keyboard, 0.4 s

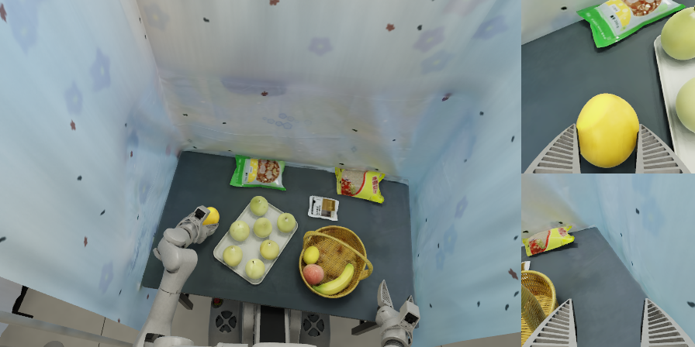R 457 1224 237, 35 60 72, 86 10 -50, 85. L -191 1319 523, 19 81 55, 83 17 -53, 72. Camera 1374, 1 87 48, 100 -1 0

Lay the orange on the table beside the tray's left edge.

L> f4 z13
